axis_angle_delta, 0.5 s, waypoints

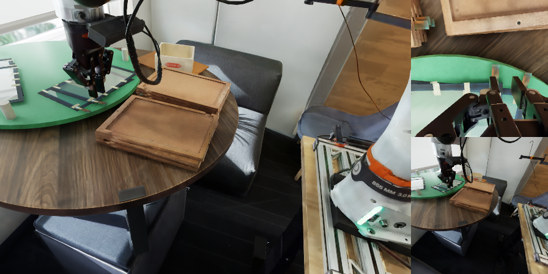R 705 89 73, 0 0 -100, -2 100 0, 23. Camera 295 485 391, 21 -74 -65, -93 -36 12

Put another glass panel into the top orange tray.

position: -0.6 -0.6 -2.4; rotation: -0.35 -0.17 0.92 0.4; gripper: 2.3
